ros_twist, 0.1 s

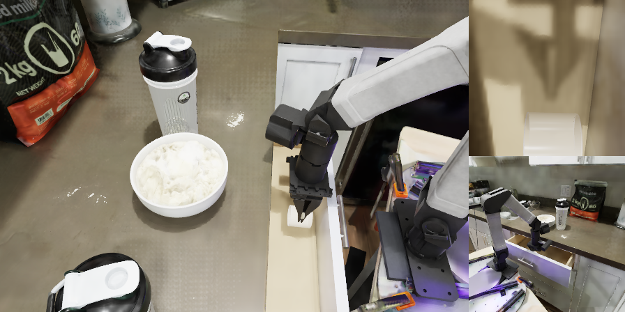R 226 -39 -93, 5 4 -100, -100 -2 -5, 2. Camera 317 325 493, 8 -66 -75, -99 -13 0

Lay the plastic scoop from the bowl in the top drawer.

twist: {linear: {x: -0.013, y: 0.001, z: -0.014}, angular: {x: 0.02, y: 0.02, z: -0.02}}
gripper: {position: 0.000}
